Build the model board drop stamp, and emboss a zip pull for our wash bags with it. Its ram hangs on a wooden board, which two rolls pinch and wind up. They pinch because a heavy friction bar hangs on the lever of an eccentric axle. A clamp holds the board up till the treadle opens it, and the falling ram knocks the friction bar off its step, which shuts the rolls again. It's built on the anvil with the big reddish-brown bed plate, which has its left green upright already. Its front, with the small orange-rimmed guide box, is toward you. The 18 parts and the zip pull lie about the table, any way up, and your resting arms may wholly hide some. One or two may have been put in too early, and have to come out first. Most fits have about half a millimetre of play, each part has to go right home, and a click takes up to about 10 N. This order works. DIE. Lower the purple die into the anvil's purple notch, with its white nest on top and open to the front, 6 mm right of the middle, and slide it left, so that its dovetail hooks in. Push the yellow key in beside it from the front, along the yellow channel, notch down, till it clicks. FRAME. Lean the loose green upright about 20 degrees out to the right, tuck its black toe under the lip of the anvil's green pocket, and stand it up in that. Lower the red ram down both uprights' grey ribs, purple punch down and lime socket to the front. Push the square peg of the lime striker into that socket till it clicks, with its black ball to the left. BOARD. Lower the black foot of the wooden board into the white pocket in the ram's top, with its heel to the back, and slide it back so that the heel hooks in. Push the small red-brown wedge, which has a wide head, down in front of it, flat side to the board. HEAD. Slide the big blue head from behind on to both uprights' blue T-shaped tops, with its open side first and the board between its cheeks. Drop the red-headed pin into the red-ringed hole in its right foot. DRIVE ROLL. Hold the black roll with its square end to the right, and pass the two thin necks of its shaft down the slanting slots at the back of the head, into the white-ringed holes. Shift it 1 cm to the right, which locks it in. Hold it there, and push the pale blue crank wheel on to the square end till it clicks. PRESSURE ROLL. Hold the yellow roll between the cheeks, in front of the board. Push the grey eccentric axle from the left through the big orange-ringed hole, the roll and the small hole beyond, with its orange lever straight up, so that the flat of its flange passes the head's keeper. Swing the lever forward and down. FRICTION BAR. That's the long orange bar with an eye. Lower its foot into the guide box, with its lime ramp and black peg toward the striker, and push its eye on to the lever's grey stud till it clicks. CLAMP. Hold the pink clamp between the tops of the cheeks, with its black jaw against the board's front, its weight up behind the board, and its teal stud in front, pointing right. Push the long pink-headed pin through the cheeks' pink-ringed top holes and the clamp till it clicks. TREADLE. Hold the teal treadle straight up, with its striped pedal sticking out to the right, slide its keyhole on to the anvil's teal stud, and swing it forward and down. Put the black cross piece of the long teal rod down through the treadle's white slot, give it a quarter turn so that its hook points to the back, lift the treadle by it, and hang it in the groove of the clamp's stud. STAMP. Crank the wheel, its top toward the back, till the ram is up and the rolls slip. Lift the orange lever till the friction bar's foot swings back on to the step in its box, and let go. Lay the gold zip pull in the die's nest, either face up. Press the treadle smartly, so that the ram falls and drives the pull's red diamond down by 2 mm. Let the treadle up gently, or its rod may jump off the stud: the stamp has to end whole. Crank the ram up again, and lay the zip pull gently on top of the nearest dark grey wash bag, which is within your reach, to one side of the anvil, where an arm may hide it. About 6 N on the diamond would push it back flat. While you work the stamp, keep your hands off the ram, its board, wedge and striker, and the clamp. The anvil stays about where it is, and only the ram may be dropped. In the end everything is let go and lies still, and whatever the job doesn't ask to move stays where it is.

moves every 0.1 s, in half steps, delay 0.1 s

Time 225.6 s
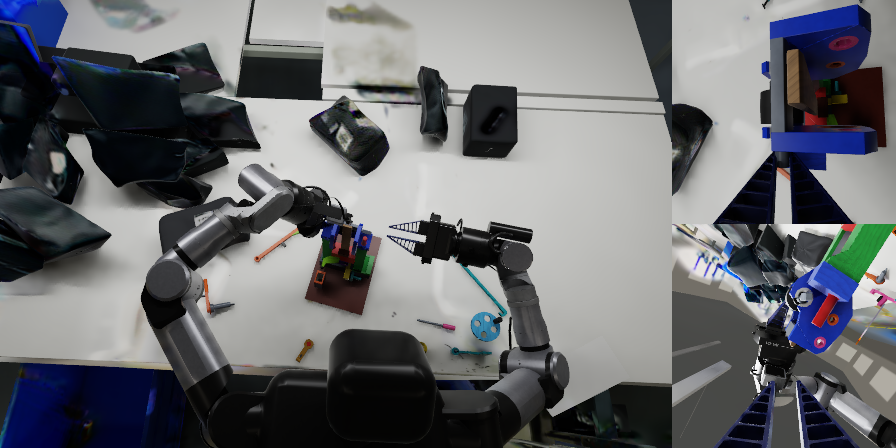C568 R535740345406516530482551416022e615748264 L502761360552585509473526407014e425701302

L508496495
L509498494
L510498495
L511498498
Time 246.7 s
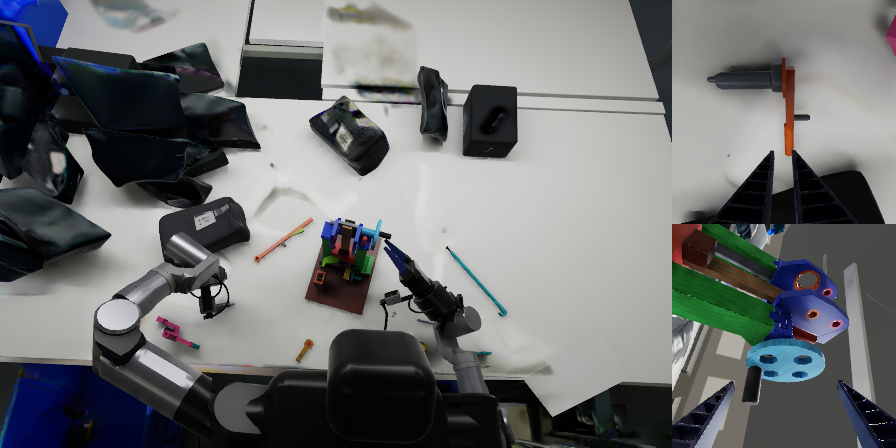C568 R536762345429473565485415449096e590773231 L407815328486599495404485477019e398706279

L492502497
L492502497
L494502498
L496500499
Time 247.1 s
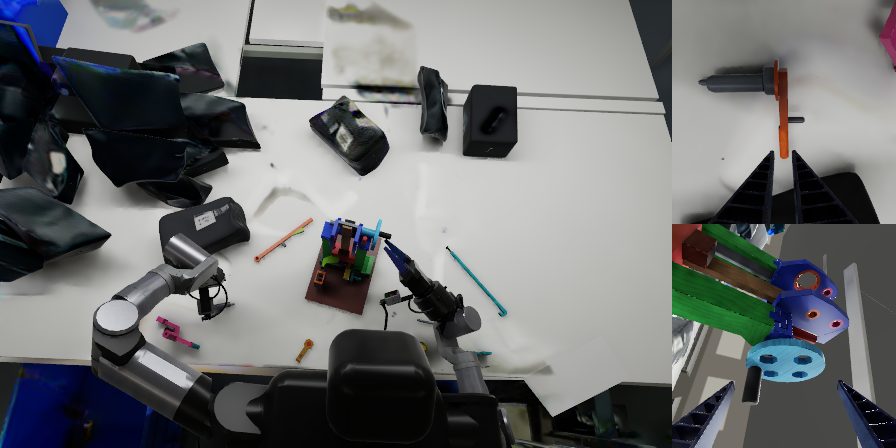C568 R536762345429473565485415449096e590773231 L406815328485599495404485478019e397707279

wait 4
L499508502499500502500
L499514502
L500522500
L498524499
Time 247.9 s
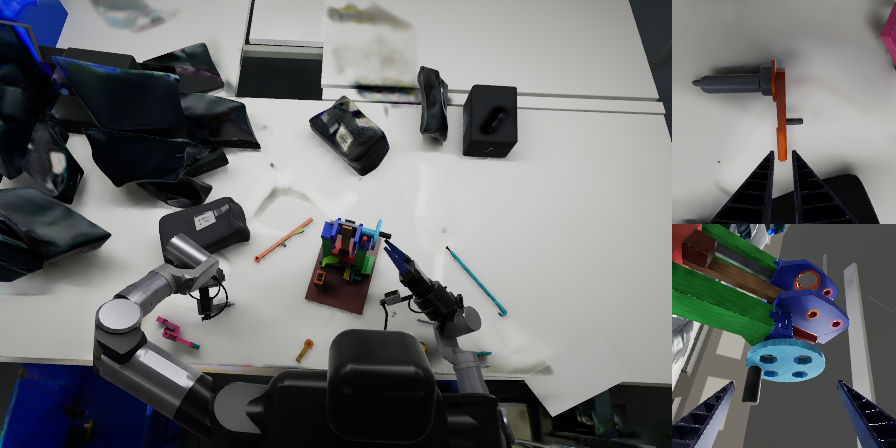C568 R536762345429473565485415449096e590773231 L406817328484599495404484478019e398708279

L498522499
L498518499
L500514500
L500514500
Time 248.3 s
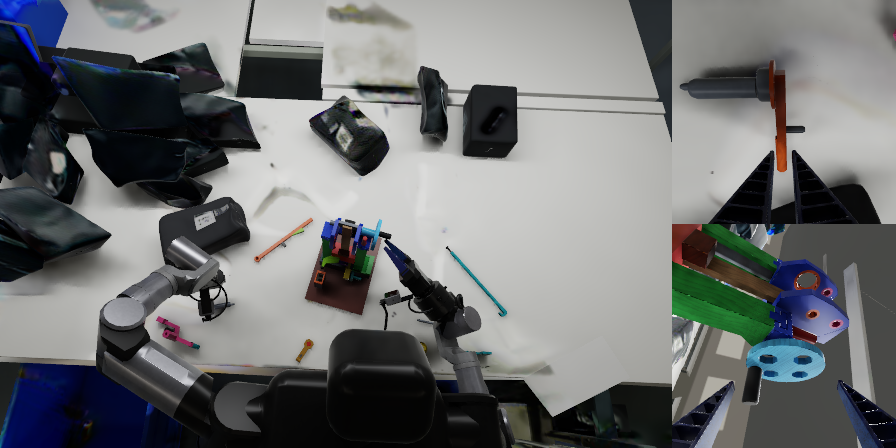C568 R536762345429473565485415449096e590773231 L405821328484599494404483478019e398710280

L500516500
L498514499
L501508498499500502481
L503502499499500502481
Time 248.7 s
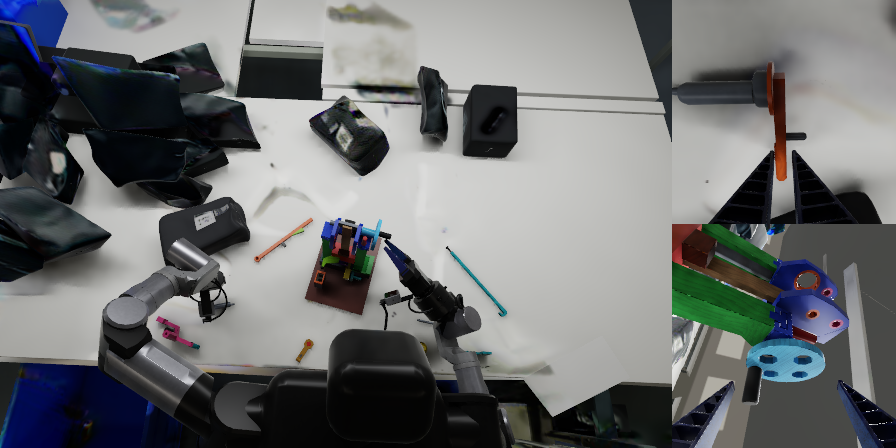C568 R536762345429473565485415449096e590773231 L404823327484599494404483478015e399711281

L504502501500502500491
L503502499500502500491
L503500499500500500491
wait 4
L503488499
L503476499
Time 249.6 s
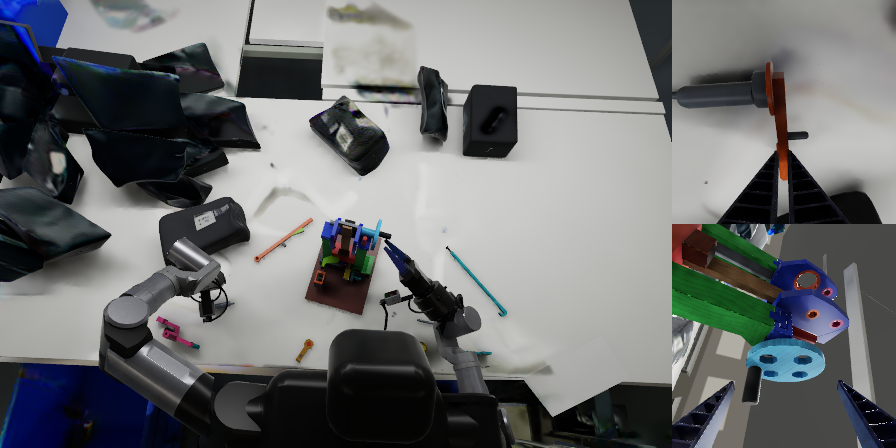C568 R536762345429473565485415449096e591773231 L405823327483598494404483478010e399711281

R508514491490496505500 L489468502
R516526482480492509500 L481470504
R524542468466488511500 L470476502499498502491
R527548458459484516500 L464482500
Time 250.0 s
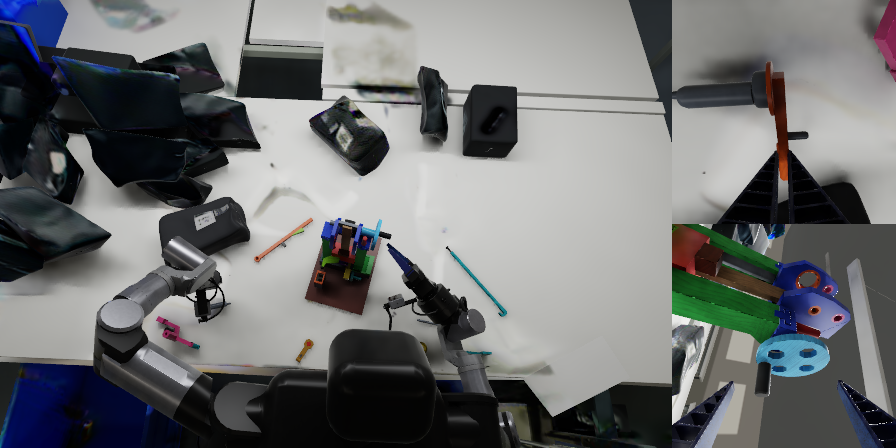C568 R539766342428477566491410458096e594771229 L402819326483598493404482478010e397708279

R529552455455484514500 L458482502
R528550454455484514500 L460484500499496502491
R529548452455486514465 L462484497
R528548449455486514465 L460484495498498499491
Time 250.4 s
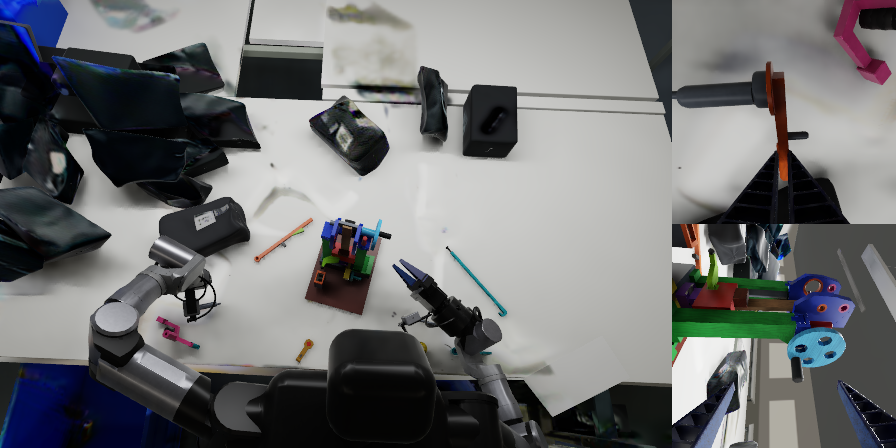C568 R545776334423489563505401489090e606763224 L395816326482598492404481478010e396707277

R527544448454488513477 L458482494498496499491
R525542447452488512495 L461482494497496501491
R523540446452490512500 L462482492
R524538444454490513500 L463484490498496499491
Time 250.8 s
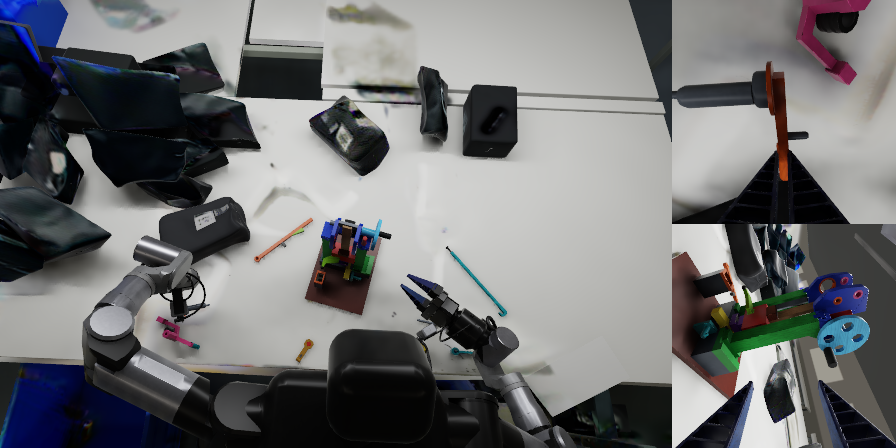C568 R551784324418502558514404524061e616753220 L388813324483598489404481478010e395705275

R525536443452492512500 L463484490
R527536444450494511500 L462482492497498501491
R524532442451494509500 L462482497
R522528440451494509500 L463482505
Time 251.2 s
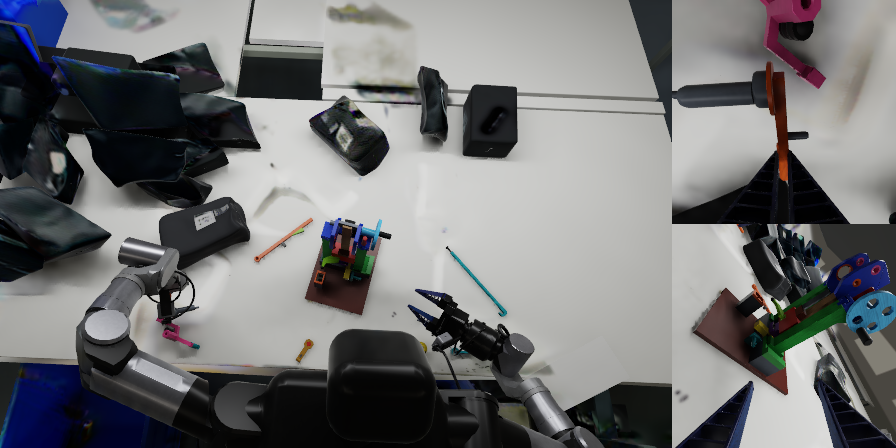C568 R557791313415514551521420557061e624741219 L381810322483598487404481478010e394704273

R523526439451494509500e519454496 L466484509504498501491
R522526438451496506500e517458496 L466486511
R526524438452498504500 L470488516
R524520437452498504500 L474488521506498499491
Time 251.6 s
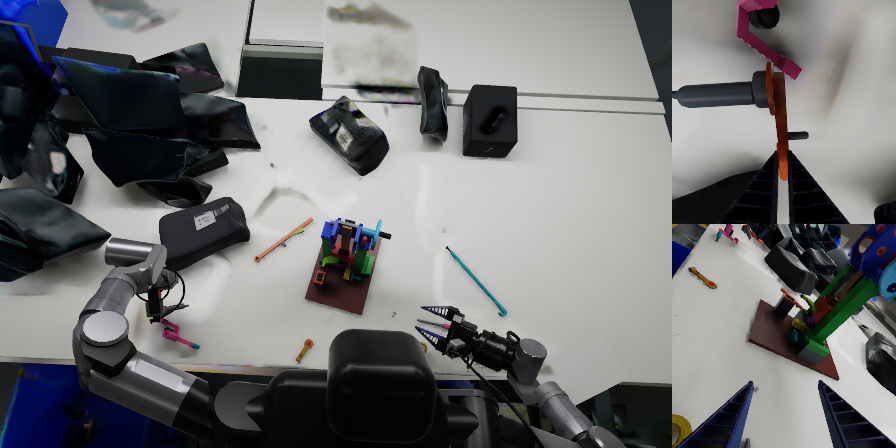C568 R562797300413526541523447582061e629731220 L374808323483598488404481478010e394704273

R525528433450500503500 L480488523506500499491
R529534430451502499500 L479488522506500499491
R534542441458504494500e506474499 L484490521506500499491
R536546452467506493500e502488497 L486490517
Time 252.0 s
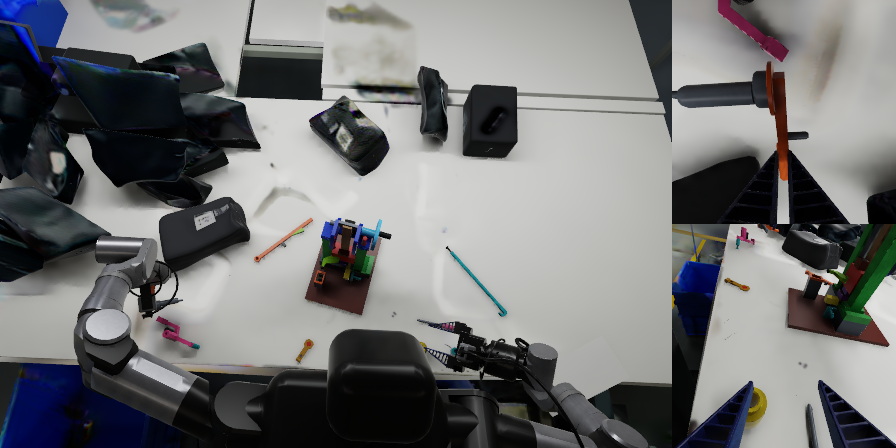C568 R568803287413538531524479595061e632721222 L370806327484598491404482478010e395705274

R535540465474508493500 L488492514504500501491
R532538469476506494500 L488492514
R524530475480504494500 L491492513504502501491
R519522481484504495500 L493494510
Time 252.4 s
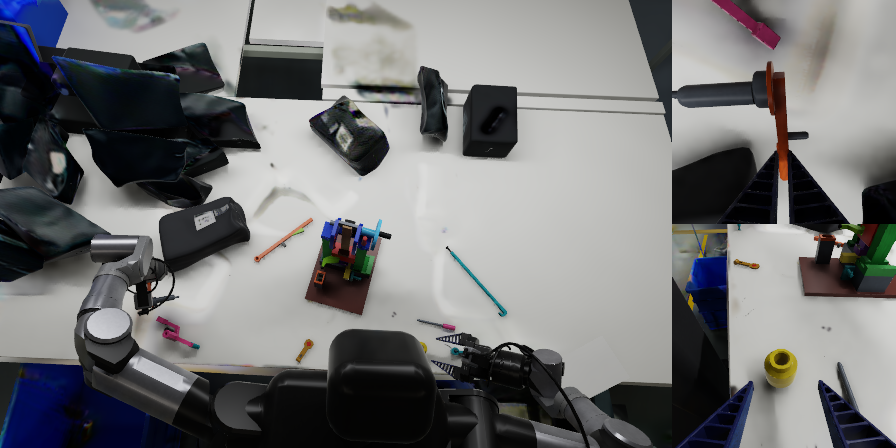C568 R574810280416547527528496596061e632718223 L368805329483598493404482478010e395705274

R511510490493502496500 L497496508
R505504496 L497496505
L499496504
L501498503
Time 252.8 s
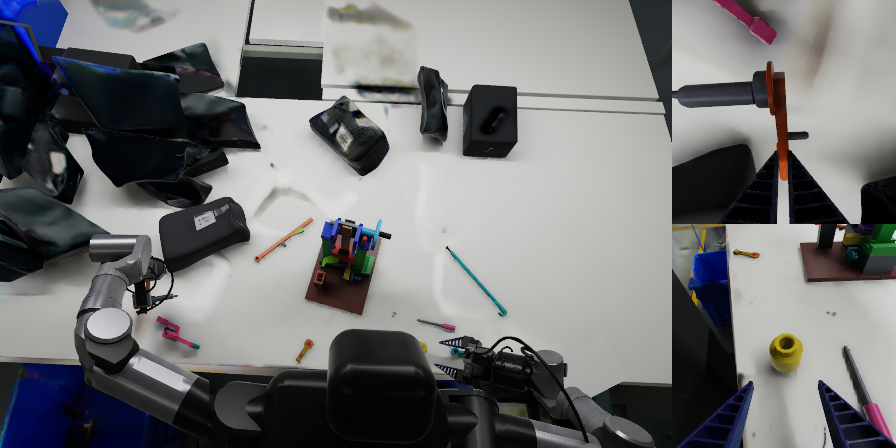C568 R576812279417550525529500596061e633717223 L367804330483598494404482479010e395705274

L501498503
L501498503
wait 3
R480512506
R465522510
R466516511
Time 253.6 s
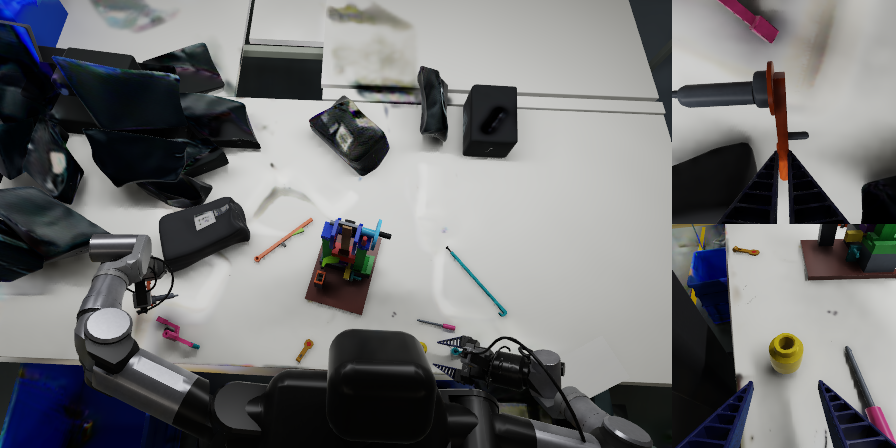C568 R574814279418551525529500596061e633719224 L367804330483598494404482479010e395705274

R473512511497500501500
R475512510
R476510508
R482510505e501504520
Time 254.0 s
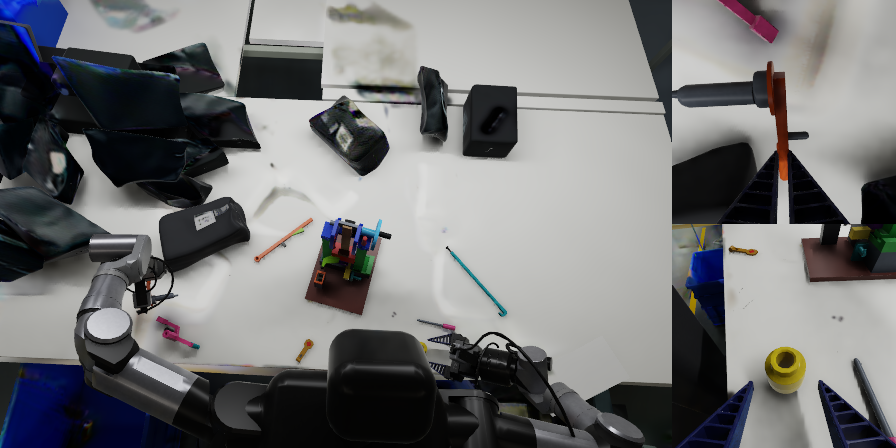C568 R569817281418551525529501596061e632722225 L367804330483598494404482478010e395705274

R487508506e503500521
R489508502
R488506504
R486506503
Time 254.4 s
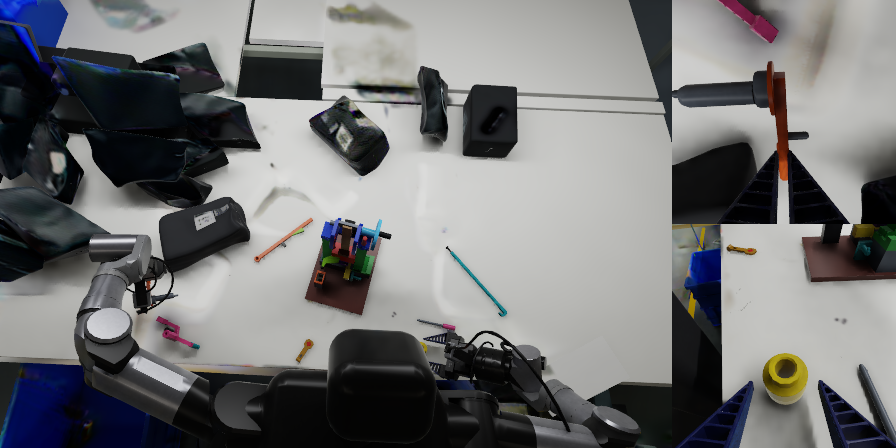C568 R566819282418551525529501596061e632724228 L367804330483598494404482478010e395705274

R488506504
R492504502499500502460
R496500502500500500460e502498511
R500500500500500500460e502494511
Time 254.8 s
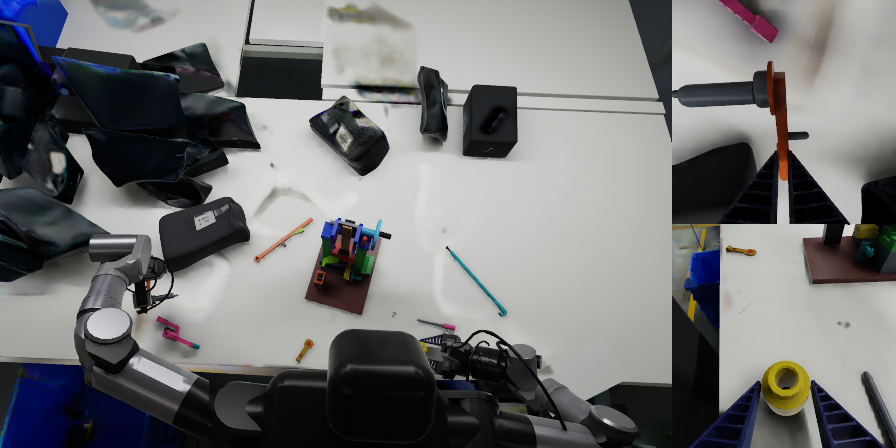C568 R564819282417551525529501596044e632725228 L367804330483598494404482478010e395705274

R500502500498500499462
R500502500500500500462
R502500501500500500461
hold
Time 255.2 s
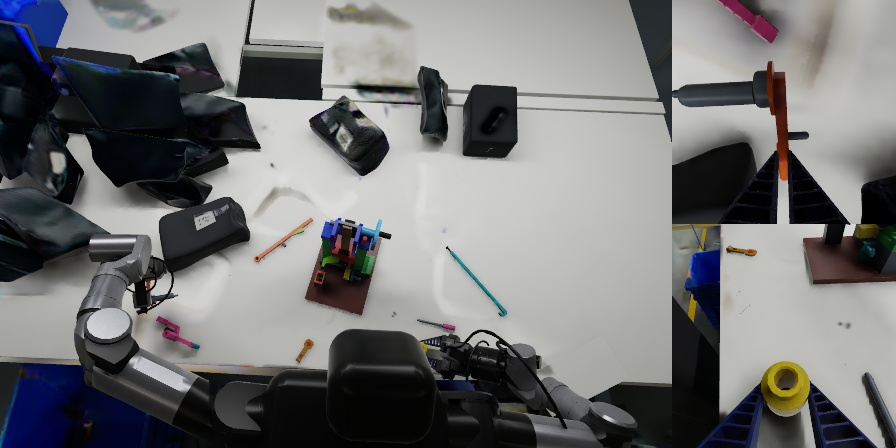C568 R564819282417551524529501596040e632724229 L367804330483598494404482478010e395705274

hold
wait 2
R502488501
R500474500
R491466511515494495490 L509494494500504493491
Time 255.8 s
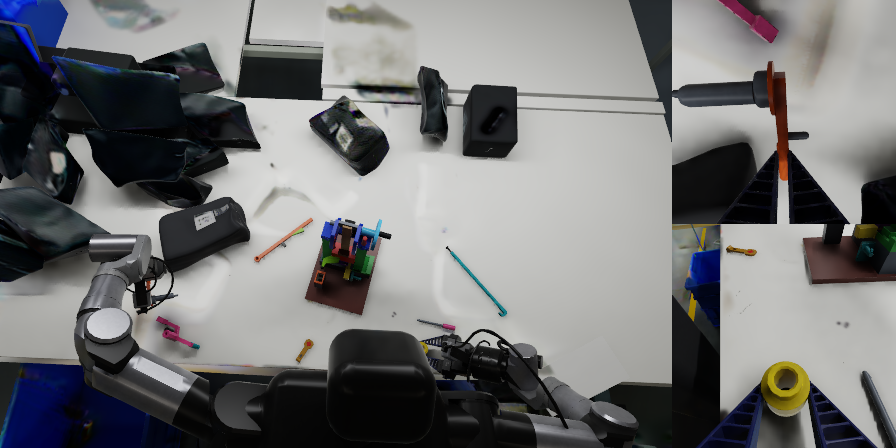C568 R564818282417551524529501596040e633723230 L367804330483598494404482478010e395705274

R485466523532486492490 L520490487500508488491
R477468535543480490490 L531482477502512487491
R475474541550478485490 L544480473500518486491
R472478544554478483490 L556482484500520486491
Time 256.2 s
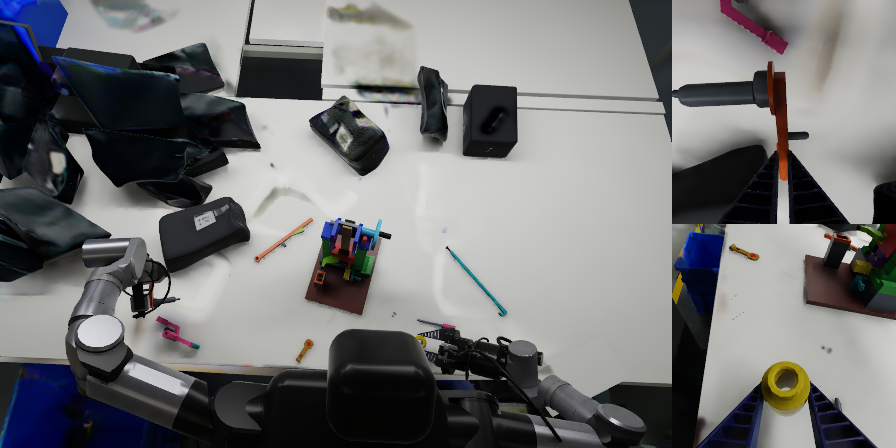C568 R562812288419551528517476596040e633720228 L372801327491599496402490485010e393702270

R473484542554478483490 L567486496502520487491
R472488539553478482490 L574488515506522487491
R475490539552480479490 L575490532509522489491
R472490539553480477490 L574490541511522490491
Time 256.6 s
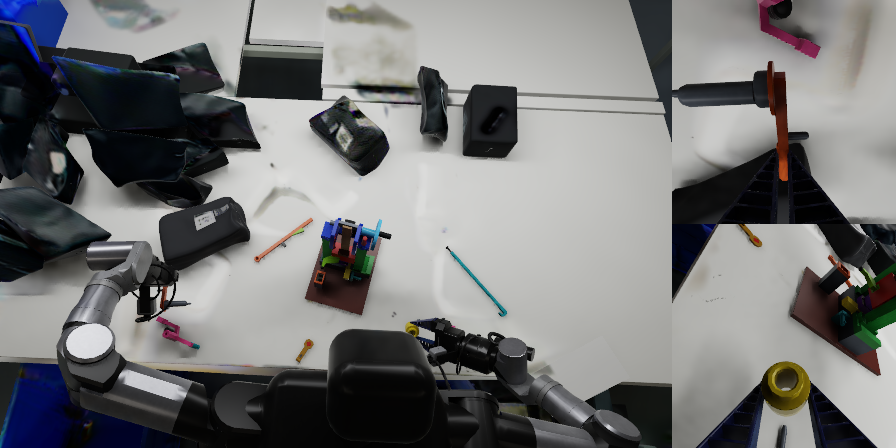C568 R557810296421551534496440580040e632725226 L385799327499600499400499499010e392699267

R472490539551480476490 L571490544513522492491
R469488540551480476490 L573490545514520493491
R470484542552480474490 L575490546516520494491
R469482540551480473490 L572490547516520494491
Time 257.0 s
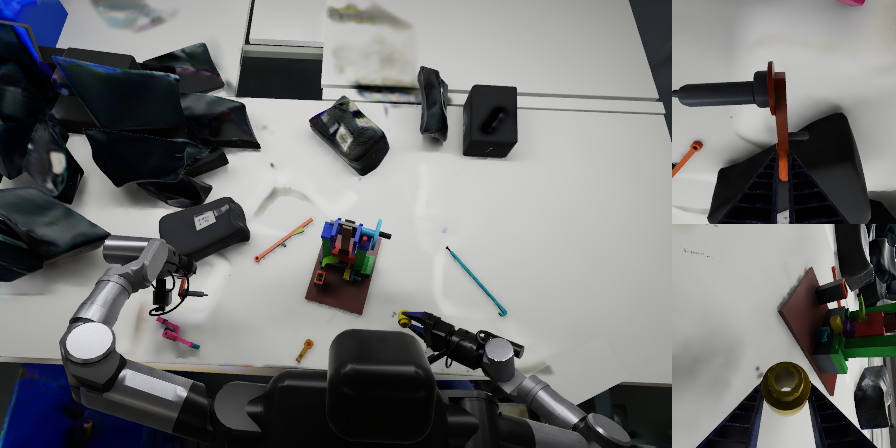C568 R552809304425551542473418551040e630731225 L399797336505600508401504513010e392698268

R468482539551480473490 L572490547517520492491
R467480536551482473490 L572490547519520493491
R467480536550484471490 L570490546520518494491
R467478533550484471490 L570488546522518493491
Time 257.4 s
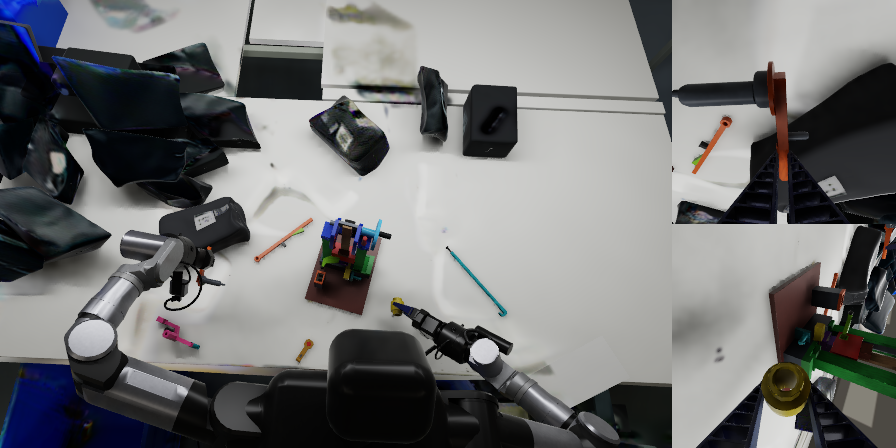C568 R547806312430549551450415514040e628737226 L412795345512597520404507526010e393699269

R465474532550484471490 L570488543520518491491
R467474529550486471490 L569490540520516491491
R466472526550486471490 L568490539523516491491
R466472523548488470490 L567490536523516491491
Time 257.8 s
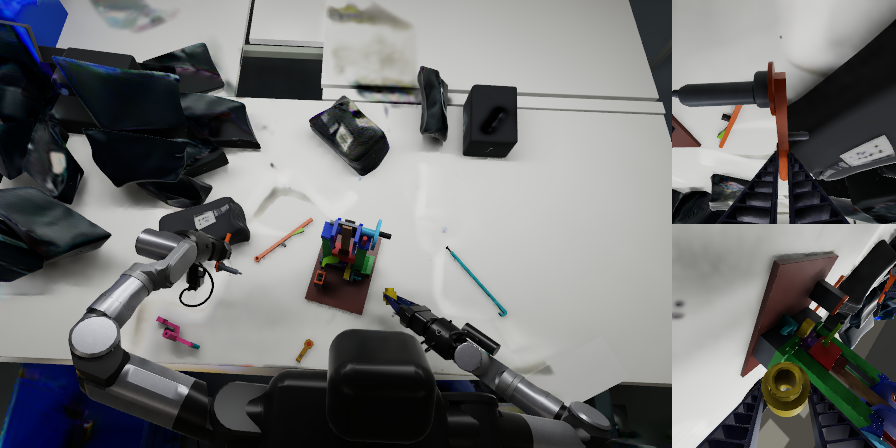C568 R541801319435545561432430478040e627739231 L426792355521592533408507538010e394700271

R466468523550490468490 L566488534523514491491
R465470518548490467490 L566486531524514489491
R465472518548492467490 L565486528522514488491
R463472516546494466490 L563486524522512488491
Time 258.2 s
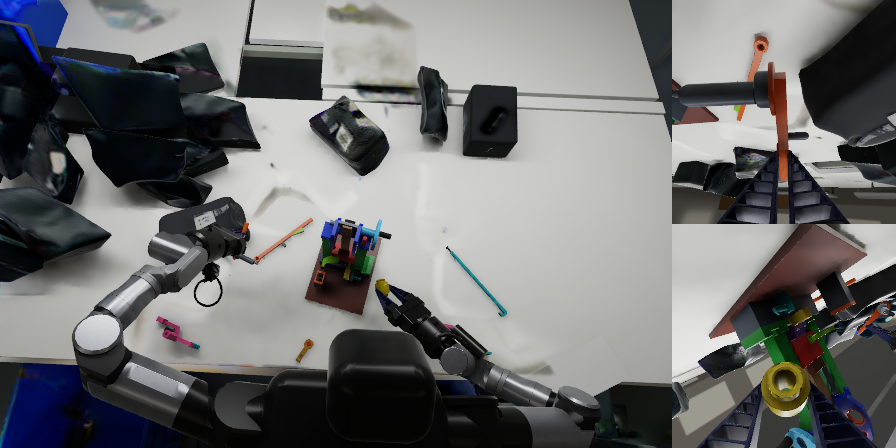C568 R535796324440536572420462453040e626742238 L439789362531583546413506548010e394702272

R464472515546494463490 L564484523523512486491e499526502
R462472514544496462490 L562484519525512488491e497528501
R462472514544498462490e473540509 L560482518526510486491
R462472511542498461490e470540506 L558480514524510485491
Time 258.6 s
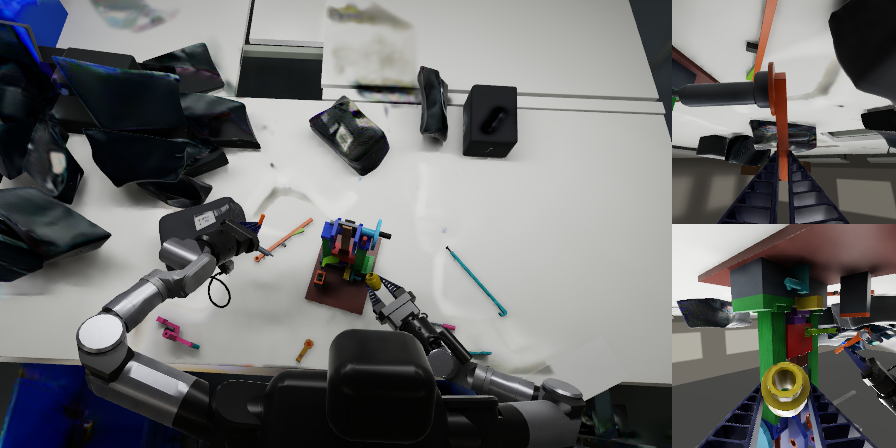C568 R529791328447527580417505444040e622748242 L451785367542570557417505556010e394706272

R464472512542500458490 L557480511525508483491
R462472511540502457490 L557476508525506483491
R460470510539502459490 L557476504525508483491
R462470507539502459490 L552470501527504484491
